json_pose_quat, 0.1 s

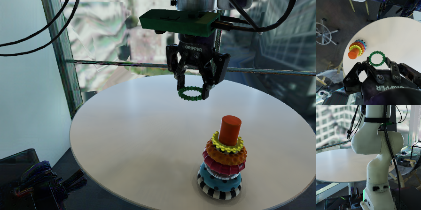R 518 -152 228, 3 1 -100, -15 99 1, 63. Camera 191 -426 417, 56 68 -47, 77 -63 0
{"arm": {"position": [0.518, -0.152, 0.228], "rotation": [0.016, -0.076, 0.997, 0.006], "gripper": 0.063}}

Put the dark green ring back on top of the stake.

{"arm": {"position": [0.525, -0.195, 0.232], "rotation": [-0.001, -0.076, 0.997, 0.000], "gripper": 0.022}}
